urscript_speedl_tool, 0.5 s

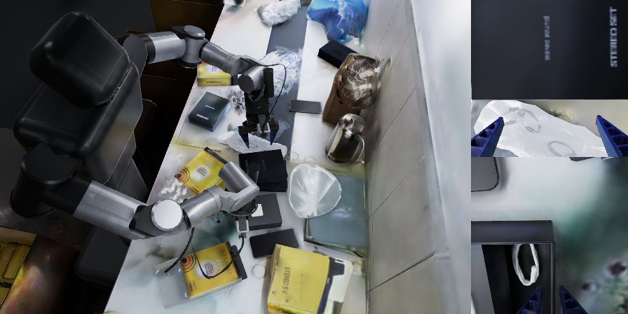R 3 1128 482, -1 100 0, -99 -1 -14, 17. L 95 1040 742, 10 91 -40, -99 5 -15, 88. Camera 1159, 0 84 55, 100 0 0

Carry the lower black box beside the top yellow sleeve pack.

speedl(in_tool([-0.002, 0.000, 0.001, 0.00, 0.00, 0.00]), a=5) # right
rq_move(255) # right
speedl(in_tool([0.000, 0.000, 0.000, 0.00, 0.00, 0.00]), a=5) # left
rq_move(34) # left
